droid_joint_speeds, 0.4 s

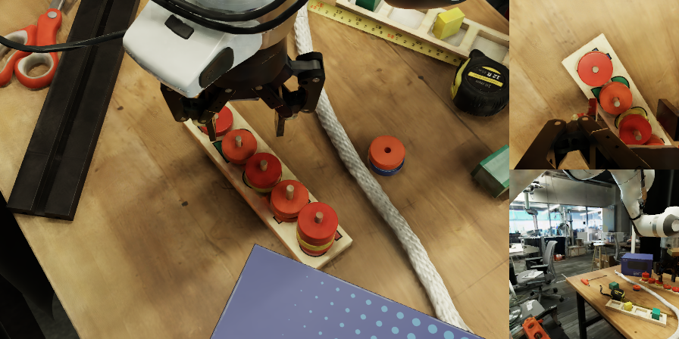R joints -8 47 0 -84 0 130 -61, 704 -98 52, -3 -1 -100, -80 61 2, 57. Camera 911 149 571, -31 -35 -88, -75 66 0

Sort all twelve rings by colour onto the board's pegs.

[0.00, 0.03, 0.00, -0.01, 0.00, 0.05, -0.01, 0.30]
